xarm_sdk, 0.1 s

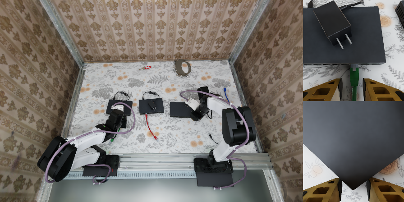R 290 -236 26, 10 15 -98, 75 -66 -2, 30. L 258 220 45, 70 -4 -71, -5 -100 0, 24. Camera -161 -9 975, 50 5 -86, 4 -100 -3
right.set_servo_cartesian([290.0, -236.1, 26.4, -179.0, -10.3, 48.6])
right.set_gripper_position(273)
left.set_servo_cartesian([257.9, 220.1, 45.2, -180.0, -44.7, -3.1])
left.set_gripper_position(222)

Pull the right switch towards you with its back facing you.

right.set_servo_cartesian([306.5, -230.2, 31.1, -181.4, -10.8, 44.6])
right.set_gripper_position(275)
left.set_servo_cartesian([258.1, 220.0, 45.4, -180.1, -44.8, -3.0])
left.set_gripper_position(227)
